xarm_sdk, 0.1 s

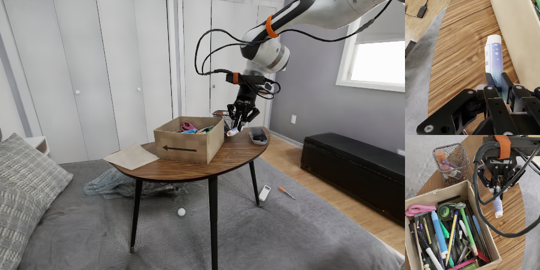R 603 113 85, -16 49 -86, 92 39 6, 15. Camera 32 611 298, 82 -49 -30, -52 -85 -3
arm.set_servo_cartesian([603.3, 112.9, 84.5, 176.2, -30.7, 115.1])
arm.set_gripper_position(144)

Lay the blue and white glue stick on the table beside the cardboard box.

arm.set_servo_cartesian([603.4, 114.2, 49.3, 175.4, -30.0, 114.8])
arm.set_gripper_position(0)
